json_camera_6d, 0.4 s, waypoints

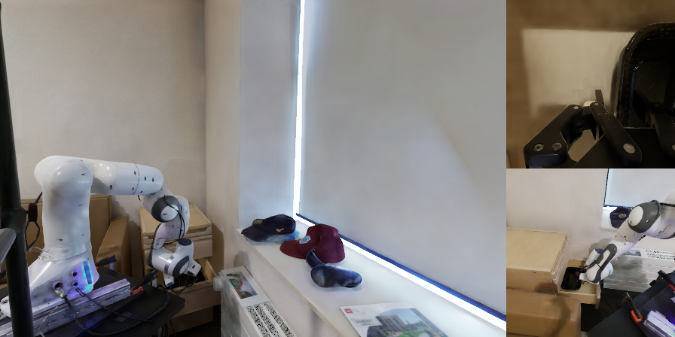R -393 669 1370, -16 89 42, -41 -45 79, 39. Camera 531, 1 -99 -13
{"arm": {"position": [-0.393, 0.669, 1.370], "rotation": [-0.896, 0.046, -0.441, -0.413, -0.450, 0.792], "gripper": 0.039}}

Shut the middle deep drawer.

{"arm": {"position": [-0.371, 0.549, 1.322], "rotation": [-0.686, 0.093, -0.722, -0.716, -0.263, 0.647], "gripper": 0.038}}
